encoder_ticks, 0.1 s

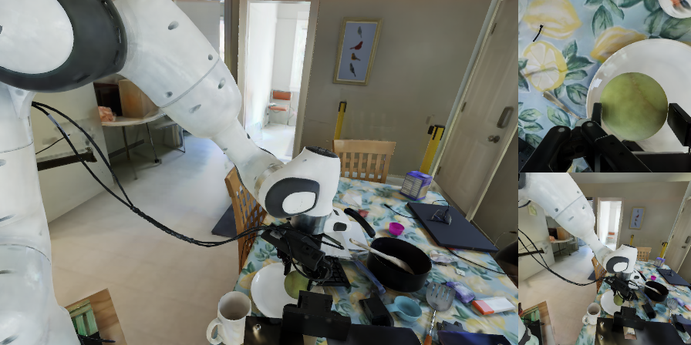R joints -4 8 -11 -133 1 139 -24, 496 -134 149, -3 -1 -100, -15 99 0, 62. Camera 91 -407 655, 61 67 -41, 76 -65 6
2002,2134,1924,536,2064,3633,1780,62

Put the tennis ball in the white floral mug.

2010,2027,1927,420,2041,3657,1769,22
